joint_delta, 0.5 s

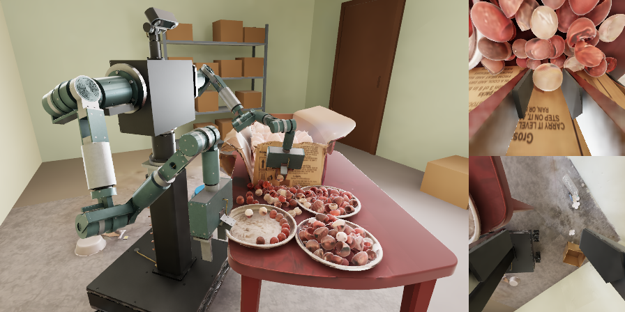R joints -70 72 100 -113 16 132 -3, 438 -429 138, 4 -4 -100, -1 -100 4, 80. L joints -136 -104 148 -56 -29 114 18, 496 169 82, -16 33 -93, -95 -30 6, 32. Camera 672 -925 578, -32 88 -34, 94 34 0

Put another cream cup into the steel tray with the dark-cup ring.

L532419428461481468323497
